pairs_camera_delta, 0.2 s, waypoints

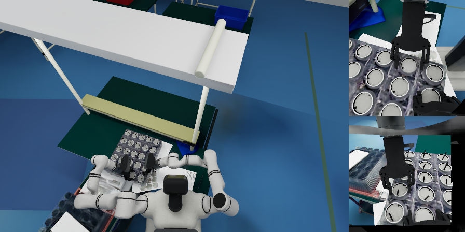R -211 373 1297, -63 35 69, 12 -83 54, 61. L -293 414 1270, 41 51 76, -2 84 -55, 47. Camera 1387, 1 -55 -84

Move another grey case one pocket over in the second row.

R: position x=+0 y=+0 z=+0 rotation rx=-0.2 ry=-0.1 rz=-0.3 grip=+1 | L: position x=+0 y=-2 z=-1 rotation rx=-0.1 ry=-0.4 rz=-0.5 grip=-9
